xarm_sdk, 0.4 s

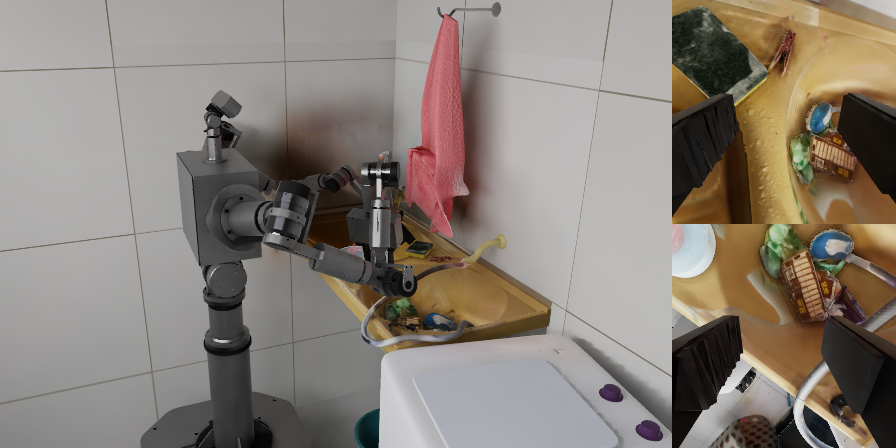R 349 -213 114, 22 14 -97, 64 -77 3, 57. L 551 9 77, 55 -38 -74, -13 -92 38, 72. Camera -333 -1597 795, 35 87 -34, 93 -37 0
right.set_servo_cartesian([349.3, -212.5, 114.0, 178.1, -14.9, 40.2])
right.set_gripper_position(669)
left.set_servo_cartesian([551.0, 8.7, 76.8, 153.1, -34.0, 7.5])
left.set_gripper_position(849)

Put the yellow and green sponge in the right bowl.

right.set_servo_cartesian([349.4, -212.6, 114.0, 178.1, -14.9, 40.3])
right.set_gripper_position(664)
left.set_servo_cartesian([564.0, 54.2, 71.2, 149.9, -24.2, 34.5])
left.set_gripper_position(850)
